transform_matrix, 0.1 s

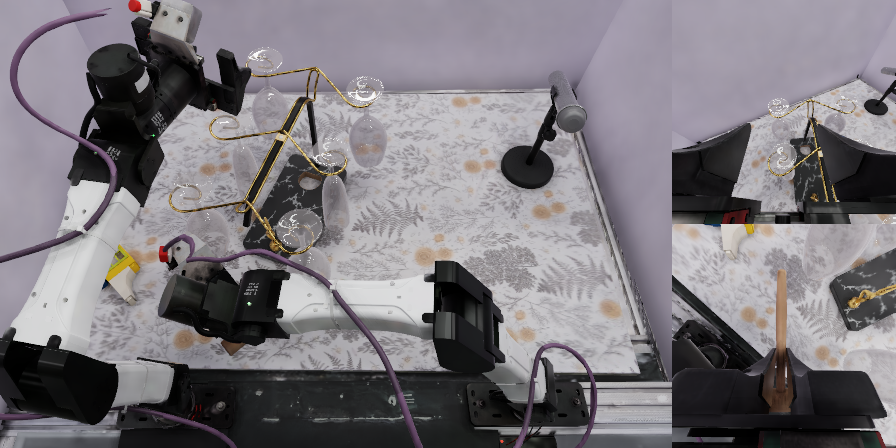R 135 214 152, 55 45 -70, 67 -74 4, 13. L 407 188 430, 91 -42 -4, -42 -90 -9, 92. Camera -190 3 940, 52 2 -85, 0 -100 -2
right matrix: 0.502 0.669 0.548 0.135 0.493 -0.742 0.454 0.214 0.711 0.042 -0.702 0.152; gripper: 0.013
left matrix: -0.005 -0.418 0.908 0.407 -0.094 -0.904 -0.417 0.188 0.996 -0.088 -0.035 0.430; gripper: 0.092

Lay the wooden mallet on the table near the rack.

right matrix: 0.480 0.705 0.521 0.144 0.498 -0.708 0.500 0.245 0.722 0.020 -0.691 0.129; gripper: 0.000
left matrix: -0.006 -0.418 0.908 0.407 -0.094 -0.904 -0.417 0.188 0.996 -0.088 -0.034 0.430
